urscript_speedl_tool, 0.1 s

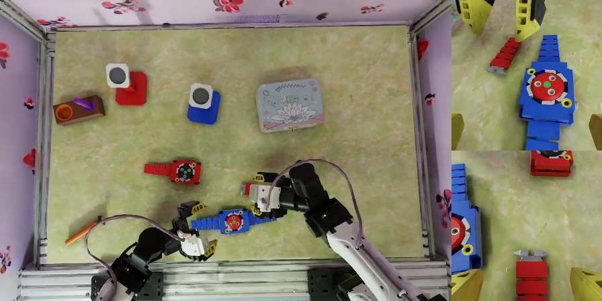R 80 800 -46, -75 66 9, 7 -5 100, 64. L -44 785 -130, 85 45 29, 26 14 -96, 92. Camera 862, 0 100 9, 100 0 0

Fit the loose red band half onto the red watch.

speedl(in_tool([-0.037, 0.000, 0.025, -0.01, -0.04, 0.04]), a=5) # right
rq_move(80) # right
speedl(in_tool([0.000, 0.000, 0.000, 0.00, 0.00, 0.00]), a=5) # left
rq_move(0) # left
